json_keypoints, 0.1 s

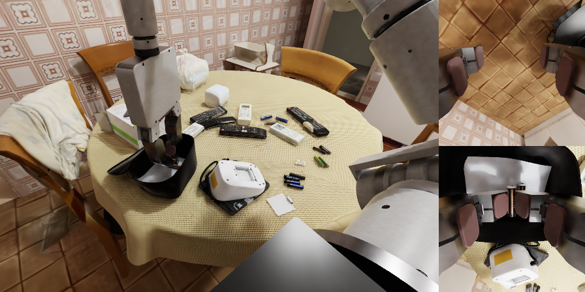R 468 -188 56, 0 0 -100, 54 -84 0, 17. L 439 433 -68, -8 -3 -100, -67 -74 7, 102. Base. Head -38 39. Camera 44 -36 451, 62 -48 -63, -61 -79 0
{"right": {"points": [468.2, -188.0, 175.5, 457.6, -172.6, 55.5, 477.9, -203.9, 55.5]}, "left": {"points": [448.8, 436.7, 52.0, 398.8, 388.0, -63.2, 480.2, 478.4, -72.1]}, "base": [0.0, 0.0, 0.000], "head": [-0.657, 0.676]}

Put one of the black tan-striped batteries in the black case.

{"right": {"points": [467.9, -188.0, 166.3, 457.5, -172.8, 46.3, 477.6, -203.7, 46.3]}, "left": {"points": [448.7, 436.7, 52.0, 398.8, 388.0, -63.2, 480.2, 478.5, -72.0]}, "base": [0.0, 0.0, -0.001], "head": [-0.655, 0.676]}
